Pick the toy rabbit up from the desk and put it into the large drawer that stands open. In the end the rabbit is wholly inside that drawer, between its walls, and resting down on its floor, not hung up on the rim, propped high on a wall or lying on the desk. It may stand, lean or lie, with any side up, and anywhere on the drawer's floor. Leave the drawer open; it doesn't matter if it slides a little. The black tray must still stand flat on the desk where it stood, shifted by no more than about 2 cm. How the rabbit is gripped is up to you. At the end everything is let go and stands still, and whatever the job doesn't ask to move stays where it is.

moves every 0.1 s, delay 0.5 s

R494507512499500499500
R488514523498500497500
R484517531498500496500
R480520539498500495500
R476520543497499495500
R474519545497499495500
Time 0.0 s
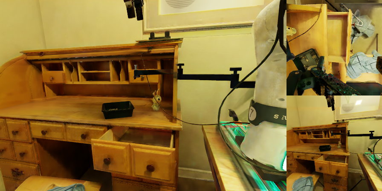C513 R499468369512597520476522405083e606397324

R478514537498499496500
R478514538498499496500
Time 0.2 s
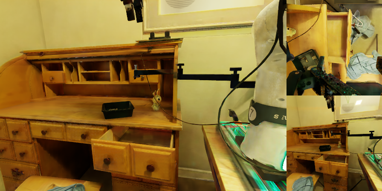C513 R498469370512597519476521405083e605397325

R477514539498498496500
R476516543498498496500
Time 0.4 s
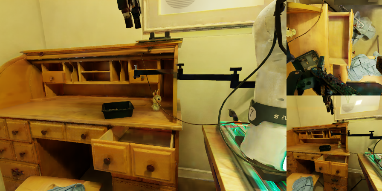C513 R496474376515597517475520405083e599395327

R479513538499498496500
R480515539498499496500
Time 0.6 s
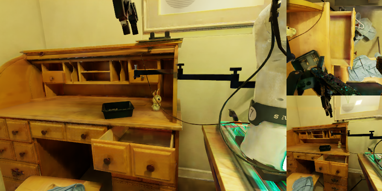C513 R493477381518597515475519405083e593394330

R480516541498499496500
R479518545498498496500
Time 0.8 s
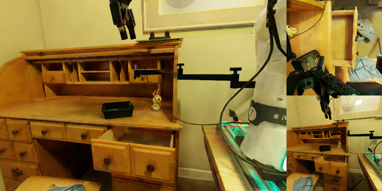C513 R491480386520597513475518405083e588394332

R482514539498498496500
R482516540498498496500
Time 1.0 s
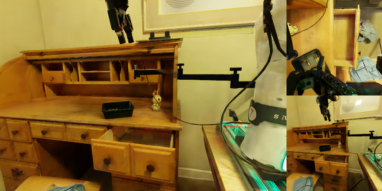C513 R489483391521597512476517404083e582394335

R483517541498499496500
R483519545497499495500
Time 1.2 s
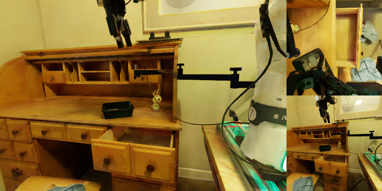C513 R487486395524597511476517404083e577395338

R486515538497499496500
R488517539497499496500
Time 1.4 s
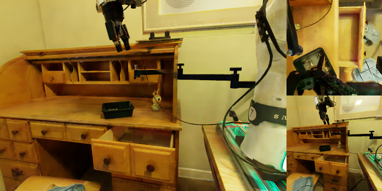C513 R485489400525596510476516404083e572395340

R489518540496499495500
R490519542495499495500
